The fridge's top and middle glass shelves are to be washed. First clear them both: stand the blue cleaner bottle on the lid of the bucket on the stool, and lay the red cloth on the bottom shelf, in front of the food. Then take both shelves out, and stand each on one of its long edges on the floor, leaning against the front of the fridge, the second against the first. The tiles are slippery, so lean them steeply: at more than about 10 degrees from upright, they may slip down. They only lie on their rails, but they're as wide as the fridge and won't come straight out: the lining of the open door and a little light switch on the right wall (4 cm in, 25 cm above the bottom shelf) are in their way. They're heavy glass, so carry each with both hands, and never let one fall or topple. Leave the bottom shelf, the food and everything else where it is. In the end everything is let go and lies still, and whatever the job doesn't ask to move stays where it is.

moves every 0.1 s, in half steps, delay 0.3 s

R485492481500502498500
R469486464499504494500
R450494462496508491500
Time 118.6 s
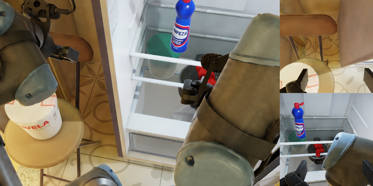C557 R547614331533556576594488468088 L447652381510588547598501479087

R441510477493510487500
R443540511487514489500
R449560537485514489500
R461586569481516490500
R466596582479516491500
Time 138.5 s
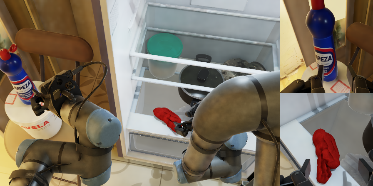C557 R550749386463569562578487561078 L436670367434536566574514566040

R557430497525492467500 L611522507480546544500
R557432497523492466500 L610524505480546546500
R555430499522494464500 L613526508480546546500
R553430500524494463500 L613526510480544548500
R552432502525494465500 L617526517480544548500
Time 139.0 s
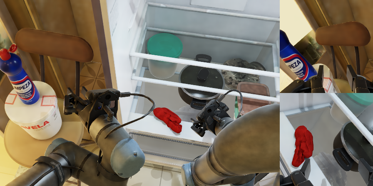C557 R564733385476564573567456560078 L461674368451527582580551531040

R549432501522494464500 L620526521482544547500
R549430501522496464500 L619528535482544547500
R548428501522496462500 L620528546485544549500
R546428503524496461500 L618530565485544551500
R547428505524496461500 L618534575487544550500
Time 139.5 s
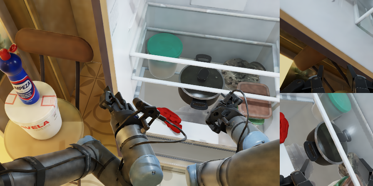C557 R576717385491555583547429553078 L488680372472526593560580496040

R545428508524496461500 L611536589489542550500
R544428510524496463500 L608538594491540549500
R546432520527496465500 L604536599498536546500
R552442529529496466500 L604538599504532542500
R540466540527498475500 L574530585513520528500
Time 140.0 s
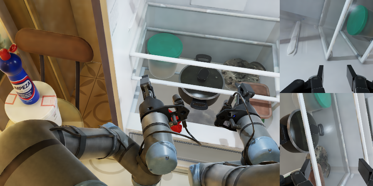C557 R586701387503540592520410539078 L514688390494528596518595473040

R525484545525500486500 L545524568518510514500
R509500539518500496500 L514512542516502500500
R506504525514500497500 L506508525512500497500
R500504510506498499500 L500502510505498497500
R499502504 L501502504
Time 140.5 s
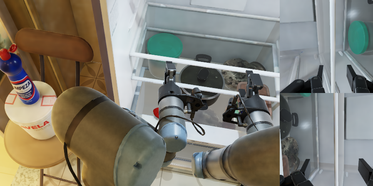C557 R594694395507519598504402519078 L529694408503519598495598481040

hold
hold
hold
hold
hold
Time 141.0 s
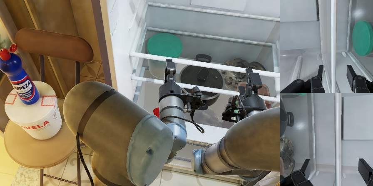C557 R594694396506517598503401517078 L529694409503517599497599484040

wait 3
R502500518506500499460 L504500518508500498490
R506500535514500499460 L506502535514500497490
R510504553520500497460 L510506553520502497491
R513506556522502497467 L510506559522502497500
R512506549518502496482 L510506549518500498500
R510506535512502497493 L505504538514500497500
R506506515 L502502516
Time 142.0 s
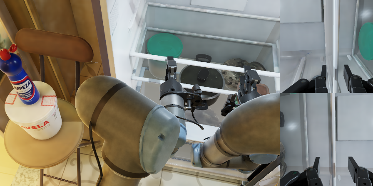C557 R596694405506506600501400505037 L531695417504506600499600494030

R503506505 L500500508
R502504500
R502504500
R502504500
hold
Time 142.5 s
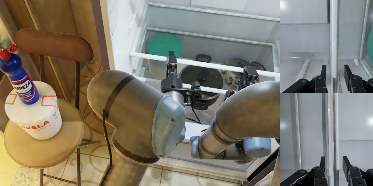C557 R597695409507500600500400500030 L532696422504500600500600500030

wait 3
R500500500500500500470 L498498500500498500488
R500500500500500500470 L498500500500498500488
R500500500500500500470 L500500498500500500488
R500500498500500500484
R497498486500500500490 L497500486
R494496475500500500490 L492498475
R490496459500500500490 L492498457
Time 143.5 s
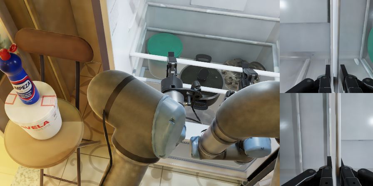C557 R597695409507501600500400501010 L532696422504500600500600500018

R488494451 L492498448
R491494453 L491498453
R491494463 L491498461
R495494481 L495500479
R496494493 L500500490
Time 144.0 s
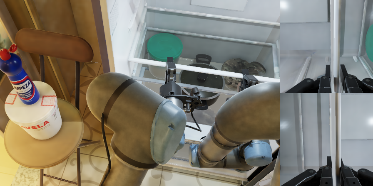C557 R595695400507501600500400501010 L530695413504500600500600500018

R500494500
R498494500
R498494500
R498494500
R500494500
R500496500
hold
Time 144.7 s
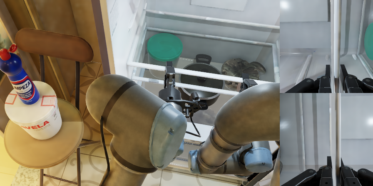C557 R595695398508501600500400501010 L529695411504500600500600500018

hold
hold
R500496500 L500500500500500500482
R500494500500500498490 L500498500500500498482
R500476500501500494490 L500488500501500494483
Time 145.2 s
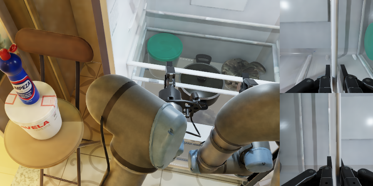C557 R595694398507501600500400501010 L529695411504500600500600500018

R500462500502498489490 L500482500500500492490
R498436499503498485490 L500470500503500485490
R498424499504498483490 L500464498502500483490
R494408499501500479490 L498458499499498478490
R490406500497500478490 L495456497497498478490
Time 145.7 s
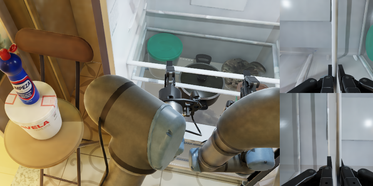C557 R594688398506500600495400500011 L530692411504499600505600501010

R489400496491500480490 L495450489491498478490
R489398490489500480490 L498446482489500480490
R493408477487500487490 L497442468485500487490
R493422469484500492490 L496444458484500492490
R493436461481498498490 L491448447483498496490
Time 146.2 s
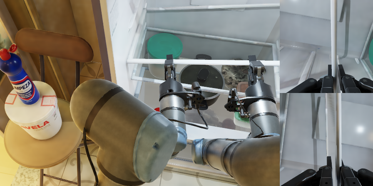C557 R593667397506503600479402504011 L529682409503504600521598496011

R492440457481498498490 L492450440483498496490
R491444455481498498490 L492452438483498498490
R493442452483500498490 L491452436481500498490
R491440455481500498490 L492450438481500498490
R491440455481498498490 L489450437481498498490
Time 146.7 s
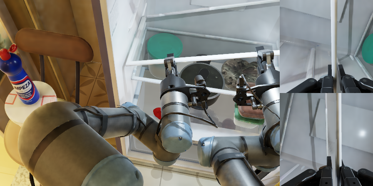C557 R591652388506517598475405518011 L528671398502518598525595482011

R490442457482498500490 L488450439481498498490
R489446455482498500490 L488450439481498498490
R492448457482500502490 L488450441482498500490
R494452456482500502490 L489450443482498502490
R492456459481500505490 L487452446481500505490
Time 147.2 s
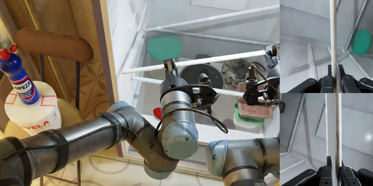C557 R589639378505533594474409533011 L526660383502533594526591467011

R492460457481500505490 L487454444478500503490
R492472459477502506490 L486466442476500504490
R492482459476500504490 L486476442474500504490
R492494459470500505490 L486488442472500504490
R492498459470500505490 L486490440470500505490
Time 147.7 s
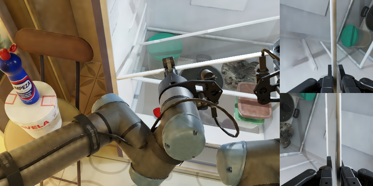C557 R587631368503548588476415548011 L524650370501549587523585452011

R490508459465502506490 L484496440466500504490
R490514459464502504490 L484500440462500505490
R489532462460504505490 L481516445458500506490
R488548466460504505490 L480528451459502508490
R479576470459506510490 L468548462460504512490
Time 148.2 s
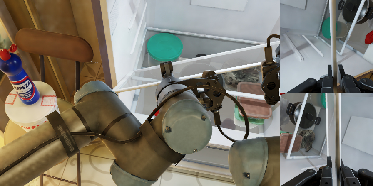C557 R585632358501570571480430569010 L521649356499570571520570432011

R471594472462506513490 L462560470462506513490
R465624473465512517490 L456584488465510517490
R465644475467516518490 L457602500469514518490
R468658479471518515490 L462620513473518517490
R473656480475516514490 L469626516477518514490
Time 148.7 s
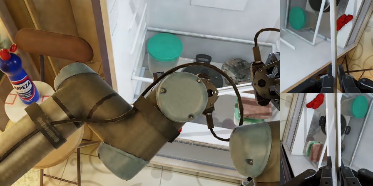C557 R579650351497588547488453588010 L514660347494588546511547412011

R478658485478516509490 L476634520478516509490
R483658488480516509490 L480638521480514509490
R486660491481514507490 L487644524481512507490
R490662492483512506490 L491648523483512506490
R491662496483510506490 L495652522485510506490
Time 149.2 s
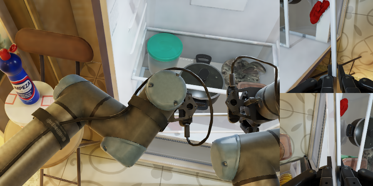C557 R573686347493595529505471596010 L507689351489595529495529404011

R492660500484508504490 L494654520484508504490
R493660504484506504490 L496654517486506503490
R494660508486504503490 L496656517486504501490
R496658507488502503490 L498652517490502502490
R496650507492502502490 L497648515492502502490
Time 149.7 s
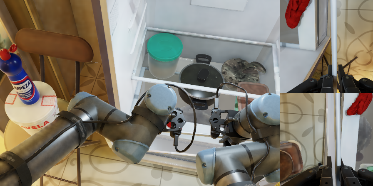C557 R572723346491598518514484598010 L506724356487598518486516402010

R495642505494500501490 L495638514
R493636506 L495634512496500501490
R494632508494500501490 L495630512
R496630507 L496628511
R498630509 L499628513
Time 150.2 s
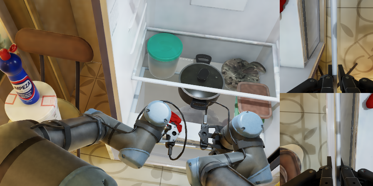C557 R571757349490599513515489598010 L505757359486598513484511402011

R500630510 L501628514
R502616510 L503614514
R503600512 L502598516
R502574508 L503572514
R501558506 L503556512
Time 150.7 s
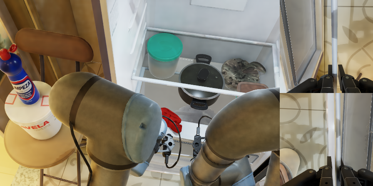C557 R570786352490599511515491598010 L504787362485598512485510402010

R500536502 L502534508
R500524502 L501522506
R500512498 L501508504
R500506498 L500504502
R499502496
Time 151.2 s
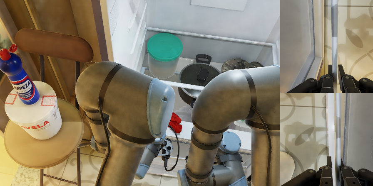C557 R571798354490599511515491598010 L505798364485598512485509402010

R499502496
R499502496
R499502496
R499502496
R499502496
R499504496 L500502502
R499506496 L500504502
R499506496 L500504502
R499506496 L500504502
R499506496 L500504502
R499506496 L500504502
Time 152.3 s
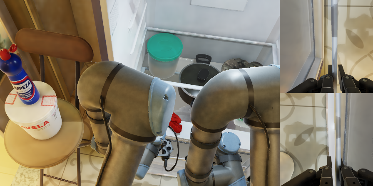C557 R571799354489599511515491598010 L505800365485598512485509402011

R499506496 L500504502
R500508498 L500504502
R500508498 L500506502
R500500500 L500500500
R500500500 L500500500
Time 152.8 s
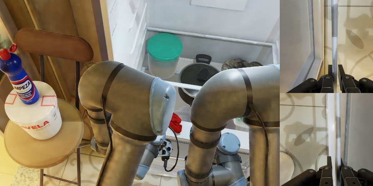C557 R571800354489599511515491598010 L505800365485598512485510402011

hold
hold
hold
hold
R500500498500500500514 L500500500500500500514
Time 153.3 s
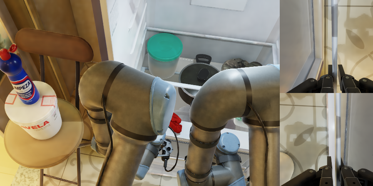C557 R571800355489599511515491598010 L505801365485598512485510402010

R500500498500500500512 L500500500500500500512
R500500498500500500512 L500500500500500500512
R501500498500500500505
R503496497506500499500 L499494504504500499500
R506490501510502498500 L500488508510500498500
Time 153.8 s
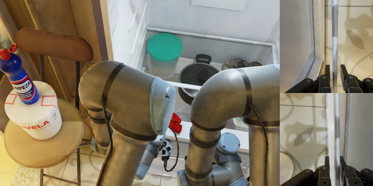C557 R571800355489599511515491598023 L505801365486598512485510402023

R517484502522502497500 L496480511522500497500
R522478507532500495500 L493476512532500495500
R529482508535500494500 L491480512538502495500
R529486512534500494500 L492486516536502496500
R528488514522500497500 L494494518530500497500
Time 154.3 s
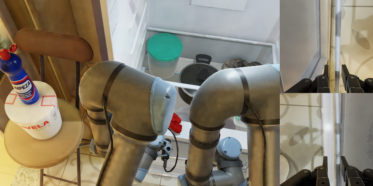C557 R573797355491597524516478596023 L505797367488596524485522404023

R526488512512500497500 L496498517524500496500
R516474508 L500500516518500496500
R510464506 L502500516512500497500
R504452501 L501500514508500500500
R502452500 L501500514506500501500
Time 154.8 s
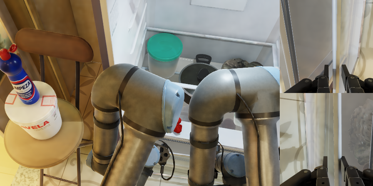C557 R579794358494592539515463592023 L504795372492588546486545412023

R500448498 L502496510
R500450500 L502492510
R500446502 L501476506
R501444504 L501462504496500501500
R500438502498500500500 L499444496
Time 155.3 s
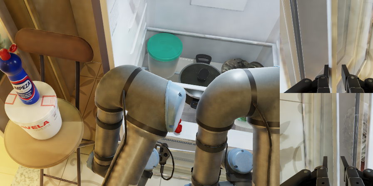C557 R579783358494592539515462591023 L504795374492586550486548414023

R501434498 L496436493494500501500
R505414511510500500500 L508406508508502498500
R509398529524500496500 L522380526519504495500
R515392554542500494500 L541368544537506491500
R518396566552500492500 L548374548542506488500
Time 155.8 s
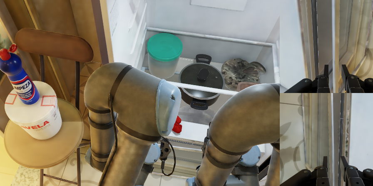C557 R579768358494592539515462591023 L504782375492587548486547413023

R519410572556500493500 L554382555546508487500
R519420570553500491500 L557384558546508487500
R519430570553500491500 L557392558549508488500
R519432570553500491500 L557400558549506488500
R517436572557500491500 L556408563551506488500
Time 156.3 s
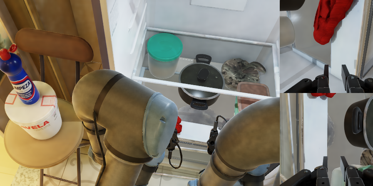C557 R583745373498570571512430570023 L515753387502567574488574434023

R518438576559502490500 L557412567553506488500
R515460571553502491500 L546440563547504489500
R511478565544502494500 L538466557541502490500
R510498549530502495500 L521494546527500494500
R509504539519500495500 L509506539520500497500
